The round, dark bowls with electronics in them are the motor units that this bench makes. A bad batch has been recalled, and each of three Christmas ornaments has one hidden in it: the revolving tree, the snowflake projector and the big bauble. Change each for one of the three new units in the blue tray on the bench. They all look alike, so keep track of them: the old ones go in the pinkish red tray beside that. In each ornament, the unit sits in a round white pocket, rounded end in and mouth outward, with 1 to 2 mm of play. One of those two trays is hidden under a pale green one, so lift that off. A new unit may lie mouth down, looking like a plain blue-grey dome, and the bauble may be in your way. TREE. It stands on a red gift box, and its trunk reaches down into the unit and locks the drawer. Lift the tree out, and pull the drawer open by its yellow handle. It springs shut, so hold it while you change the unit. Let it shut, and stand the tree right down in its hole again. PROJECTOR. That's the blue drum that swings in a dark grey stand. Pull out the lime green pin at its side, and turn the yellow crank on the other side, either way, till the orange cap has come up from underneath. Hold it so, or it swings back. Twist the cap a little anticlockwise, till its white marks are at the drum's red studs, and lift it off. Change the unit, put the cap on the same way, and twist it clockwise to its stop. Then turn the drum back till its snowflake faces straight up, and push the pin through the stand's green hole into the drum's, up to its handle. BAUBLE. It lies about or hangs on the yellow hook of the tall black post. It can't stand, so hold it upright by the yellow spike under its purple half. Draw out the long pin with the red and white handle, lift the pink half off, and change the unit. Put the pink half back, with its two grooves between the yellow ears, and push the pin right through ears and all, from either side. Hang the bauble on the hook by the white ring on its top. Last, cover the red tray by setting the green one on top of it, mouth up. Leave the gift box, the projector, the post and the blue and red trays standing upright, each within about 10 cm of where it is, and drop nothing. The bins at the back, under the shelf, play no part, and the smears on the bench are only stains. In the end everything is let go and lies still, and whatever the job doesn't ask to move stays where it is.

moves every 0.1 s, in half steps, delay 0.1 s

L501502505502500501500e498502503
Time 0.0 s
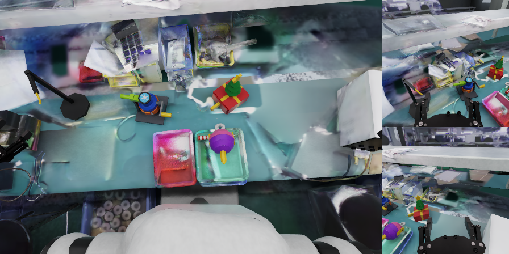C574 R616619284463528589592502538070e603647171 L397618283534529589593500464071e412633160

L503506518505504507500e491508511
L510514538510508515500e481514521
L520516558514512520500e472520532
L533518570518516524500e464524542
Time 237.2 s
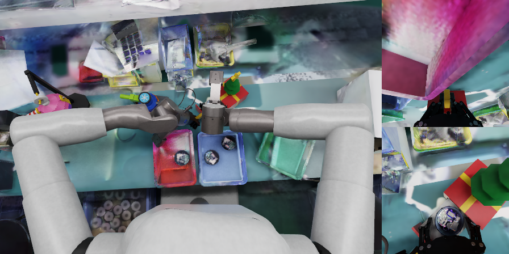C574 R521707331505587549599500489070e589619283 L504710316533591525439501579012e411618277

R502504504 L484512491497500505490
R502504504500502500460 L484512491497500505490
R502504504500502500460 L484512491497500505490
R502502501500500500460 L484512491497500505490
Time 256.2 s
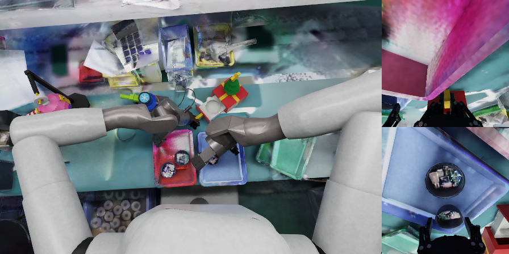C574 R537709291522597514443502582069e582591285 L504710316533591525439501579012e411618277

R500506500e509514501 L484512491
R500502500498500499460e510512499 L485512489
R498500499497500501460 L485512489
R500500500499500502460 L484512491
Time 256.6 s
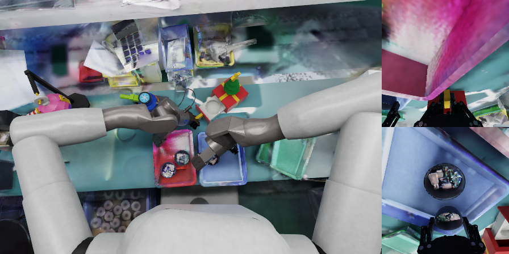C574 R537709291523596513442502582061e583593286 L504710316533591525439501579012e411618277

R500500500499500502460 L484512491
R500500500500500500460 L484512491
L485512489
L485512489
L484512491
L484512491
L484512491
L485512489
L485512489
L484512491
R500488500 L484512491
R500476500 L484512488
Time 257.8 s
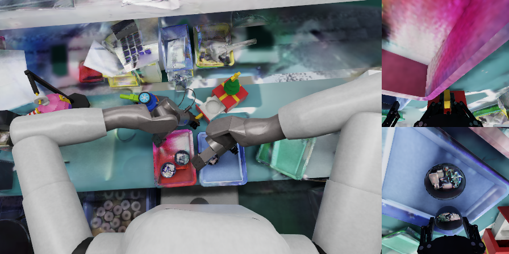C574 R537709291522597513442502582061e583593285 L504710316533591525439501579012e411618277

R499468502 L482512487
R500476504 L482512487
R499476506 L484512488495500504490
R498472503 L483512490495500504490
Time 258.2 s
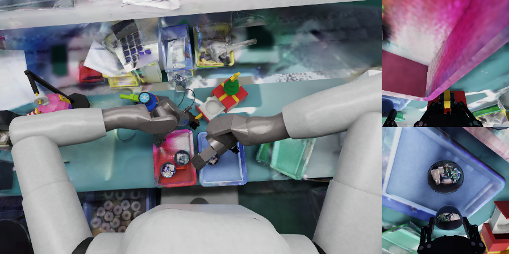C574 R537705291522597513442502582061e584589284 L503710316533591525439501579012e411618277

R497468505 L483512490
R497468505 L484512488
R498468508 L484512488
R499468506 L482512487497500505490
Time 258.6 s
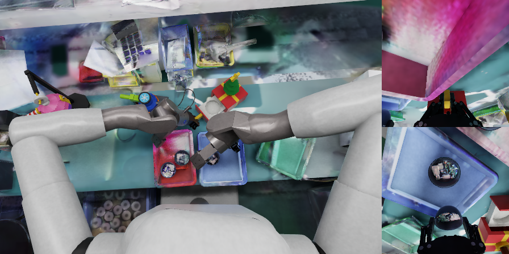C574 R537699291522597513442503582061e585585283 L503710316533591525439501579012e411618277

R499468506 L482512487
R497474505 L484512488495500504490
R495474509500496500490 L484512488495500504490
R497472510500492500490 L484512488497500505490
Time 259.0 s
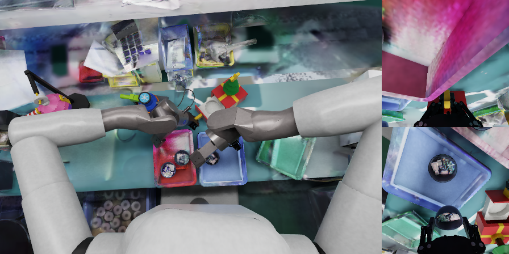C574 R537693292522597513442503581061e586581281 L503710315533591525439501579012e411618276

R496468514502492501490e509482489 L484512488497500505490
R495470513502492501490e510484490 L484512488495500504490
R493470512502492501490 L484512488495500504490
R495470513503490499490 L482512487
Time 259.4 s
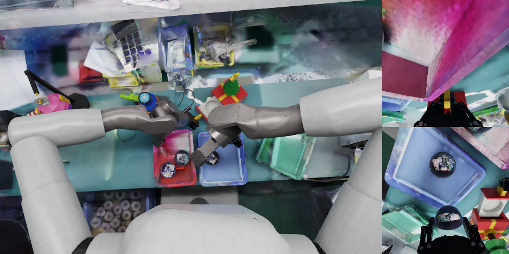C574 R536688294521597513437503578061e587577280 L503710315533591525439501579012e411618276

R496470514503492499490 L482512487497500505490
R496474511502494501490 L484512488
R495478513502492501490 L484512488
R496480514502492501490 L484512488495500504490
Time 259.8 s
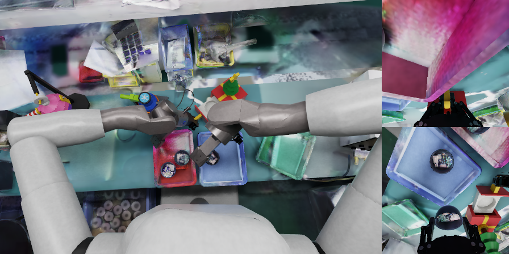C574 R535683295520597515433503574061e587573278 L502710315533591525439501579012e410618276

R496480514 L485512489495500504490
R497482512502496501490 L484512491
R496484511 L485512489
R497484510501496498490 L485512489
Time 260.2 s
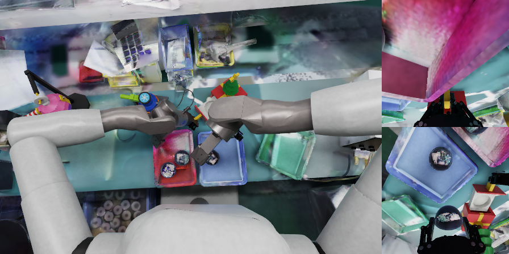C574 R534680297519597516430502572061e588571276 L502710315533591525439501579012e410618276

R497486510501496498490 L485512489
R497488510502496501490 L485512489
R497488510 L485512489
R498490508502496501490 L485512489
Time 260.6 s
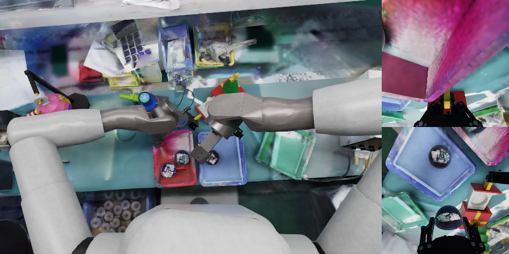C574 R534678299519597517429502570061e588570275 L502710315533591525439501579012e410618276

R496490507 L485512489
R499490506 L485512489
R499492506500498500490 L485512489
R497492505 L485512489
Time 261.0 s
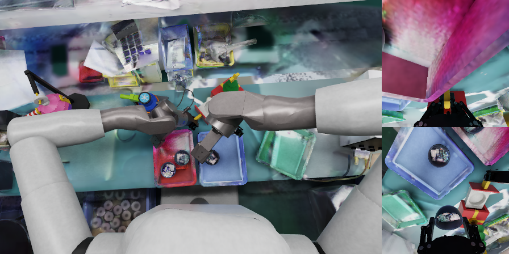C574 R534676300519597517427502569061e588569275 L502710315533591525439501579012e410618276

R497492505503498499490 L485512489
R497492505503496499490 L485512489
R499492506 L485512489
R499492506 L485512489
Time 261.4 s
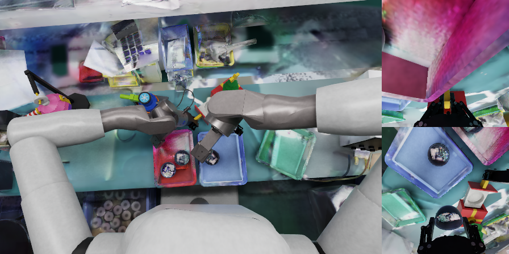C574 R533675300519597518426502567061e588568274 L502710315533591525439501579012e410618276

R499492506500498500490 L485512489
R497490505e493484492 L485512489
R496490507502498501490e493484492 L485512489
R500494507 L485512489
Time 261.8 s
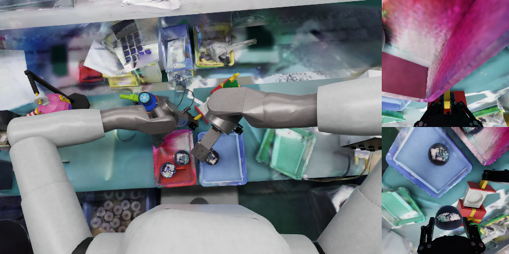C574 R533674301518597518425502566061e587567274 L502710315533591525439501579012e410618276

L485512489
L485512489
L485512489
L485512489
L485512489
L485512489
L485512489
L485512489
R495504509500496500490e498504503 L485512489
R478518534502484504490e494520515 L485512489
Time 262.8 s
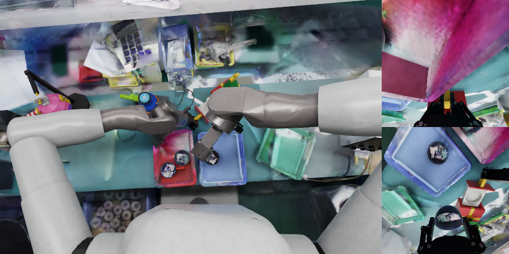C574 R533673302518597519424501566061e587567274 L502710315533591525439501579012e410618276

R462538561503472506490e488540528 L485512489
R456558576503464506490e482558538 L485512489
R458574580502458504490e480570542 L485512489
R465586572500456500490e479580541 L485512489
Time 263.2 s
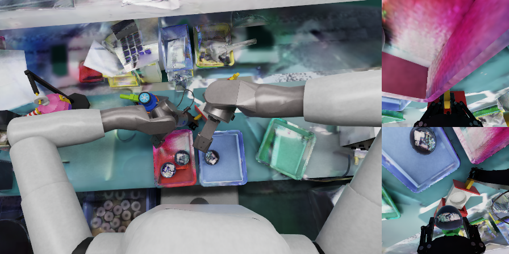C574 R525681316509596526411496546061e585574279 L502710315533591525439501579012e410618276

R476592560498458496490e479582536 L485512489
R488590544497462494490e479576527 L485512489
R497576529495472493490e483562520 L485512489
R502550513496484495490e489540512 L485512489
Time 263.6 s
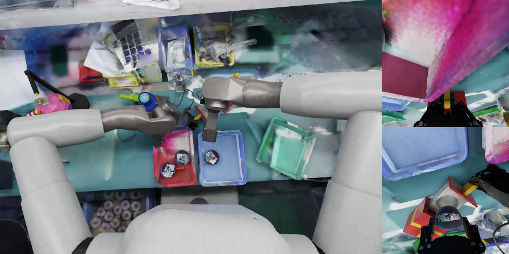C574 R521697328504596528401499517061e581588285 L502710315533591525439501579012e410618276

R500522504498494499490e495518504 L485512489
R500506500 L485512489
R501504498 L485512489
L485512489
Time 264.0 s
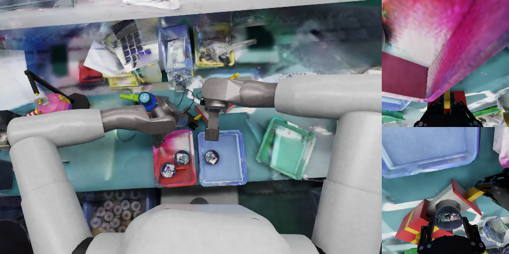C574 R521701330503596527401500512061e580592286 L502710315533591525439501579012e410618276

L485512489
L485512489
L485512489
L485512489
L485512489
R502504501 L485512489
R501506503 L485512489
R500500500 L485512489
R500500500 L485512489
L485512489
L485512489
L485512489
R501500503 L485512489
R500504504 L485512489
R499504506 L485512489
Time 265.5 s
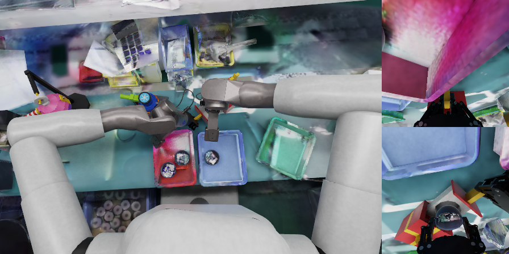C574 R520702329503596526401500512061e580593286 L502710315533591525439501579012e410618276

R500506507 L485512489
R500500500 L485512489
R500500500 L485512489
L485512489
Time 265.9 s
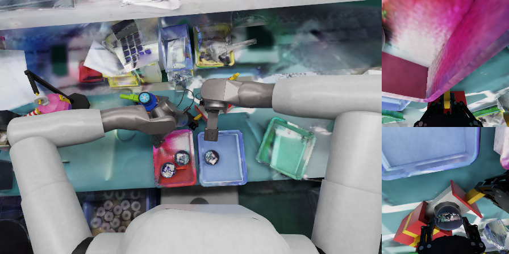C574 R520703330503596526401500512061e579593287 L502710315533591525439501579012e410618276

L485512489
L485512489
R500502504 L485512489
R501502505 L485512489
R500504507 L485512489
R502504508500498500490 L485512489
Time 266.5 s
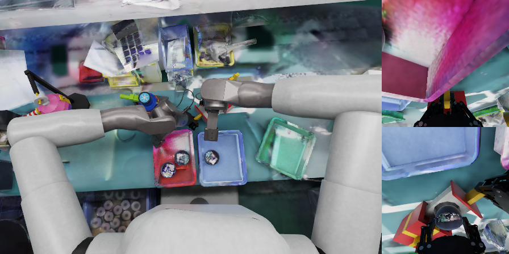C574 R520703330503596526401500512061e579594287 L502710315533591525439501579012e410618276

R500500500 L485512489
R500500500 L485512489
L485512489
L485512489
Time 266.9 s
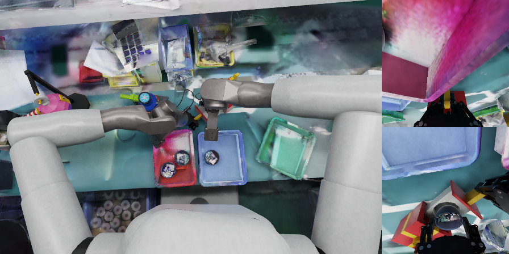C574 R520704330503596526401500511061e579594287 L502710315533591525439501579012e410618276

L485512489
R502502501 L485512489
R503504502 L485512489
R504506505 L485512489
R506506506 L485512489
R505508503e512518500 L485512489
R505508503e512522500 L485512489
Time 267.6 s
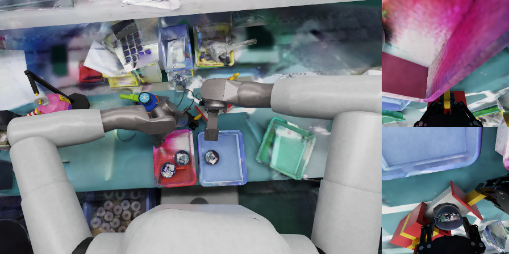C574 R520705330503596526401500510061e579595287 L502710315533591525439501579012e410618276

R505508503 L485512489
R505506503 L485512489
R505506503 L485512489
R503506502 L485512489
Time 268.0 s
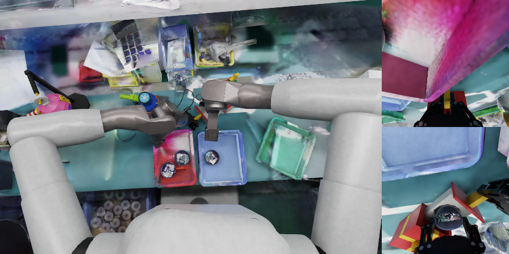C574 R520706330503596526401500510061e580597287 L502710315533591525439501579012e410618276

R503506502 L485512489
R502508504 L485512489
R500500500 L485512489
L485512489
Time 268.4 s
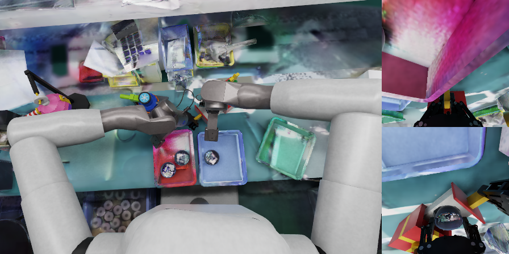C574 R520707330503596526401500510061e580598287 L502710315533591525439501579012e410618276

L485512489
L485512489
R500500500500500500514 L485512489
R500500500500500500506 L485512489
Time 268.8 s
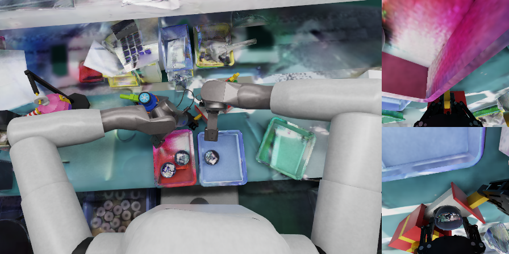C574 R520707330503596527401500511061e580598287 L502710315533591525439501579012e410618276

L485512489
L485512489
L485512489
L485512489
